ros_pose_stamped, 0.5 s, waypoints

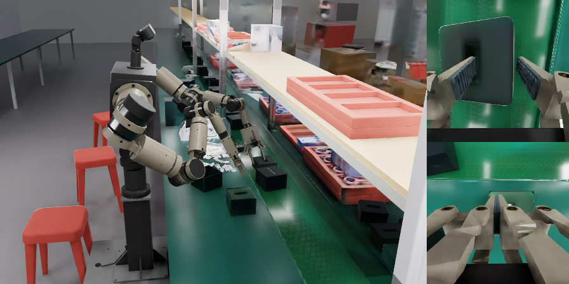R 431 -238 157, 44 0 -90, 0 -100 0, 0. L 603 158 34, 27 -31 -91, -96 -12 -24, 52. Camera 93 -1769 858, 13 93 -34, 99 -14 0
right_pose: {position: {x: 0.4309, y: -0.2377, z: 0.1571}, orientation: {x: -0.974, y: 0.000, z: -0.225, w: 0.001}}
right_gripper: {position: 0.0000}
left_pose: {position: {x: 0.6033, y: 0.1583, z: 0.0336}, orientation: {x: 0.719, y: -0.663, z: 0.207, w: 0.024}}
left_gripper: {position: 0.0521}

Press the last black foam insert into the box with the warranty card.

right_pose: {position: {x: 0.4309, y: -0.2377, z: 0.1573}, orientation: {x: -0.974, y: 0.000, z: -0.225, w: -0.002}}
right_gripper: {position: 0.0004}
left_pose: {position: {x: 0.6033, y: 0.1583, z: 0.0316}, orientation: {x: 0.719, y: -0.663, z: 0.207, w: 0.025}}
left_gripper: {position: 0.0524}
